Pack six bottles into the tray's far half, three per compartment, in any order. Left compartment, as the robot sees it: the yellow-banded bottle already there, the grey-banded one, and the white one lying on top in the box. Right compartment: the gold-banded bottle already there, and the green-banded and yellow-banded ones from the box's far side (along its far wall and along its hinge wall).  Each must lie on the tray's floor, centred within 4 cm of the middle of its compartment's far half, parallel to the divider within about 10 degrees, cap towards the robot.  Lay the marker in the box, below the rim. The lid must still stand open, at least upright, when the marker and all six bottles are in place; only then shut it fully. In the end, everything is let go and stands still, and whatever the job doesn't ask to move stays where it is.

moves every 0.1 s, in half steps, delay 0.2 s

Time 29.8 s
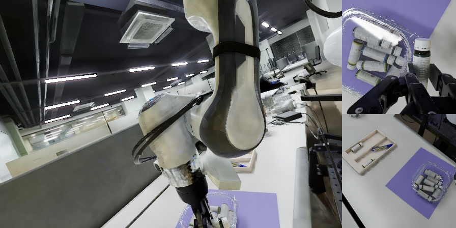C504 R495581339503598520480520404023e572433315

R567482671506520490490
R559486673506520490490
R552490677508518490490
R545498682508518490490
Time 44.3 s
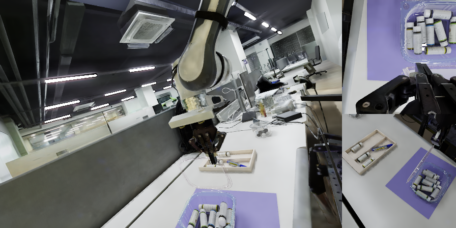C504 R517557365493599493416497554000e601425311

R549504537498498492500
R533504516498498492500
R509508485498498492500
R492514461498498492500
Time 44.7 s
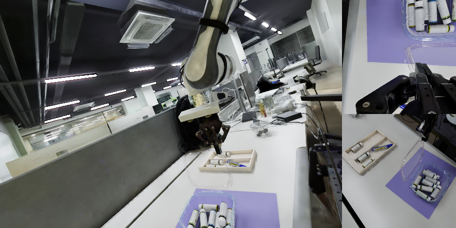C504 R524557375493600495416497555000e602425312

R473526435500496492500
R455538415500498494500
R432564414504494493536
R417590420507492494536
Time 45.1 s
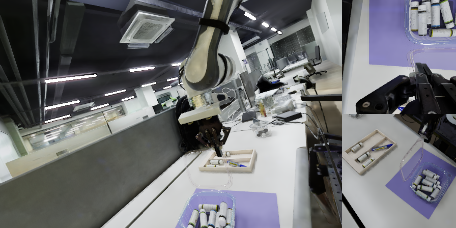C504 R523558372494600494415498553000e601425312

R412608432506490492533
R410618441508488492525
R422602460508490490517
R431584474506492492508
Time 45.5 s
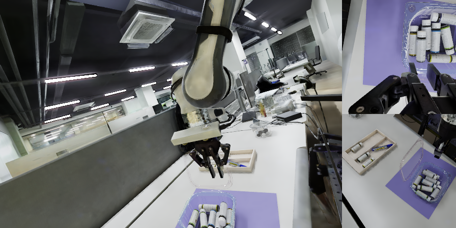C504 R513567359496600496412498548019e593426314

R452552492505496495500
R470528504
R484510508
R489500507
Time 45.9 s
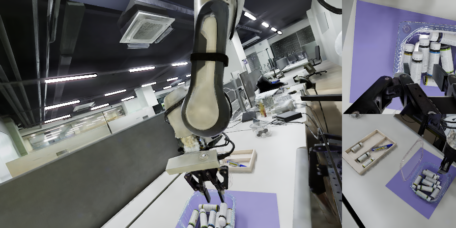C504 R504581352499600498409500542036e578431320

R493498506
R495500505
R497500505
hold
